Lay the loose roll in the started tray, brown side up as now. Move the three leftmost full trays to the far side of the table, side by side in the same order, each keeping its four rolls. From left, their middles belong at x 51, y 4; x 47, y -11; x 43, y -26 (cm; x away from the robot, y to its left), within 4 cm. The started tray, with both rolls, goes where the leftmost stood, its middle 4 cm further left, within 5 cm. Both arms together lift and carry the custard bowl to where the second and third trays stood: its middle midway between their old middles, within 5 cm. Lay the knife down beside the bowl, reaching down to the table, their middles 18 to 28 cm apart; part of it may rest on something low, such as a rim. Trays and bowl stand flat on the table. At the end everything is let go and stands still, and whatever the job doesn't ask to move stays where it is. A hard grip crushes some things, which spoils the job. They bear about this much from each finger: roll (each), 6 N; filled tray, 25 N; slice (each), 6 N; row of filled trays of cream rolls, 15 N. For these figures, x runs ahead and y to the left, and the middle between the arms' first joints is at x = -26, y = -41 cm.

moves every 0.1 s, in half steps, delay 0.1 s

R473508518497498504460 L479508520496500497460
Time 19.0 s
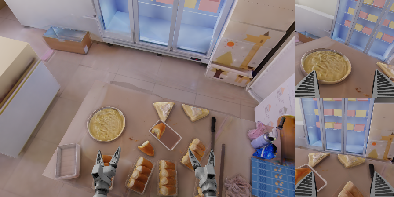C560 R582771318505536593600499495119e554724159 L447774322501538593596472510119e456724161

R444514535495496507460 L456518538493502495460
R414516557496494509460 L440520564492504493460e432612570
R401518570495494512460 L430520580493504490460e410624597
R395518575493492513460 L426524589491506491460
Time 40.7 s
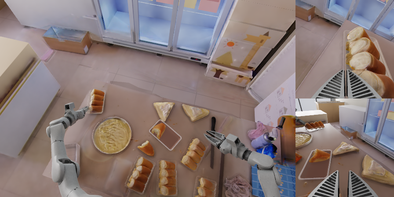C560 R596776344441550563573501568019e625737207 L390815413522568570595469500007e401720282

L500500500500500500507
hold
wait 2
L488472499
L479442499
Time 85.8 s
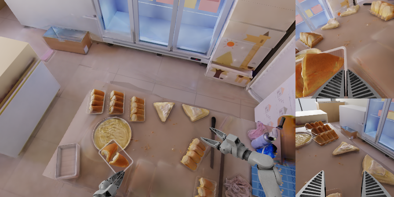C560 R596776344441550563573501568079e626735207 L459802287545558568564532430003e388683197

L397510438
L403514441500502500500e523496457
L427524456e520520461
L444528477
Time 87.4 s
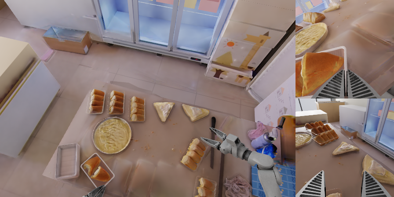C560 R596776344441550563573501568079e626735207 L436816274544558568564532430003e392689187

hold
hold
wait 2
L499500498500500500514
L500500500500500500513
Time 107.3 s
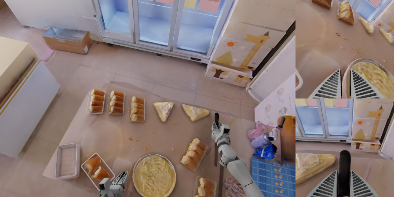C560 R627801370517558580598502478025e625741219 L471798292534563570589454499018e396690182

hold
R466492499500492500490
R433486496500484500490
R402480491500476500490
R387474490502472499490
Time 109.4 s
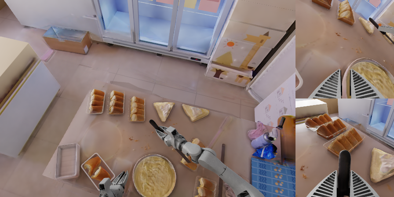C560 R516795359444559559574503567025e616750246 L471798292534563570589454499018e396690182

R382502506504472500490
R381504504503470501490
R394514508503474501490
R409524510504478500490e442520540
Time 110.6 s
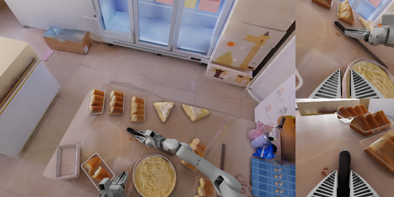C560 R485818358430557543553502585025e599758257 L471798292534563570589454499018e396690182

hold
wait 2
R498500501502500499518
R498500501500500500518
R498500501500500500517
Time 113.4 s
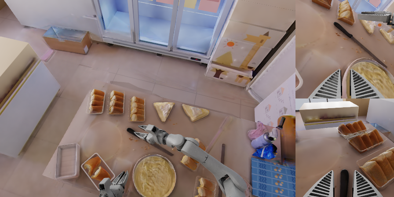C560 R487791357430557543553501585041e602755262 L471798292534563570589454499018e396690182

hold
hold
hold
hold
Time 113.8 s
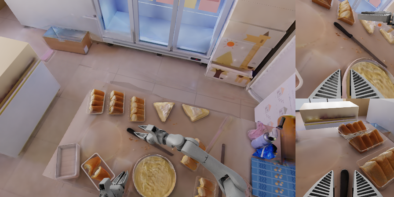C560 R487791357430557543553501585041e602755262 L471798292534563570589454499018e396690182

hold
hold
hold
hold
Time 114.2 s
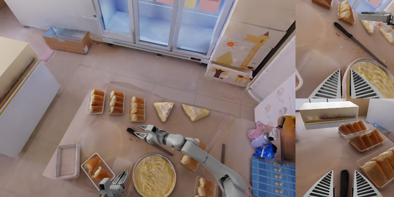C560 R487791356430557543553501585041e602755262 L471798292534563570589454499018e396690182

done
